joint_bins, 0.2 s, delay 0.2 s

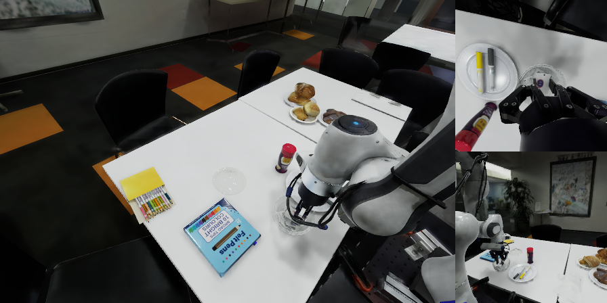R joints 30 15 -5 -158 8 173 0, 337 150 55, -2 -1 -100, -31 95 0, 39. Camera 248 528 607, 54 -46 -71, -58 -81 8

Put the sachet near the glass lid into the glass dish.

128 128 128 128 128 128 128 111
